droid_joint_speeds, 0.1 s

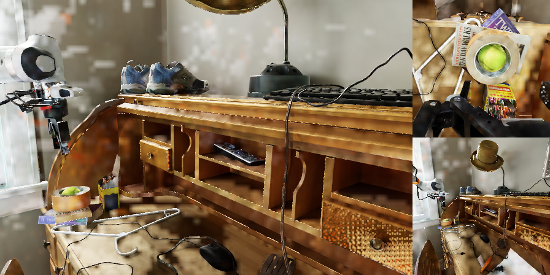R joints 1 28 24 -93 -15 122 41, 651 242 243, 6 -1 -100, 20 98 0, 78. Camera 236 -655 453, 78 59 -18, 61 -80 1

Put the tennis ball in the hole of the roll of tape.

[0.00, 0.00, 0.00, 0.00, 0.00, 0.00, 0.00, 0.07]
